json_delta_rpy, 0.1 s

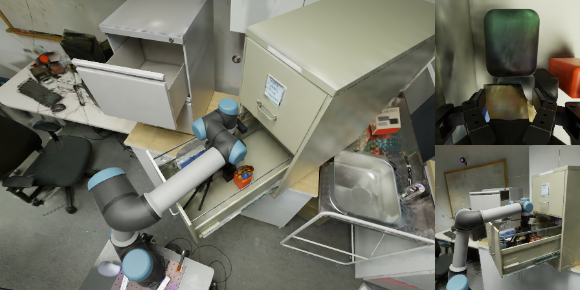R 571 -190 274, -5 0 -100, -59 -81 3, 63. Camera 20 -354 1150, 53 20 -82, 35 -94 0

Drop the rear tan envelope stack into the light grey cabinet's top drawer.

{"arm": {"position": {"x": 0.0, "y": 0.0, "z": -0.7}}}
